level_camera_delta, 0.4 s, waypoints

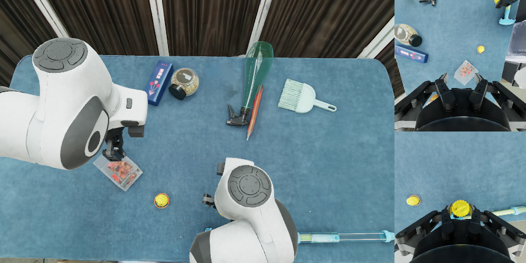R 85 753 76, 0 100 0, 99 0 -16, 45. L -179 622 223, 0 100 -1, 1 -1 -100, 70. Camera 844, 1 93 36, 100 -1 0

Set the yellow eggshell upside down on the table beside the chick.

R498429544504496548460 L544494500500500452499
